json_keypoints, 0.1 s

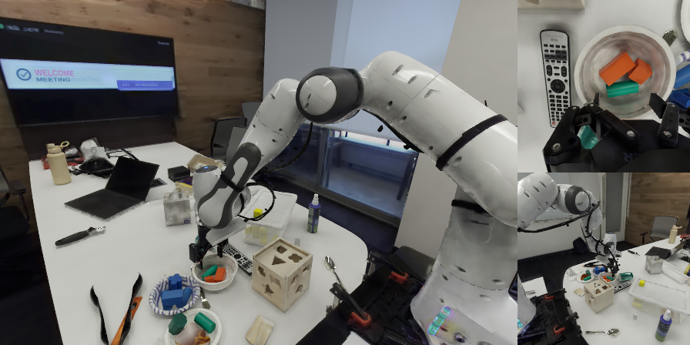R 616 216 70, 0 -1 -100, -10 99 -1, 80. Camera -15 572 669, 70 -63 -35, -66 -75 3
{"arm": {"points": [616.1, 216.8, 190.2, 621.4, 166.1, 70.7, 611.4, 265.2, 69.7]}}

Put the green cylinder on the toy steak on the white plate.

{"arm": {"points": [616.6, 216.3, 188.8, 622.3, 165.8, 69.4, 611.3, 264.0, 68.3]}}
